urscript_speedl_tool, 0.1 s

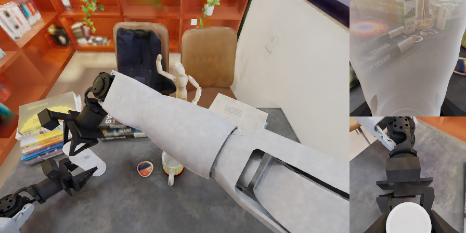R -292 408 193, -62 61 -50, -63 0 78, 39. L -292 537 192, 72 18 67, 68 1 -73, 56. Camera 606, 1 80 60, 100 -1 0

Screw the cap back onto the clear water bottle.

speedl(in_tool([-0.015, -0.001, -0.002, -0.29, -0.07, 0.23]), a=5) # right
rq_move(255) # right
speedl(in_tool([-0.001, -0.003, 0.001, 0.36, 0.03, -0.07]), a=5) # left
rq_move(212) # left
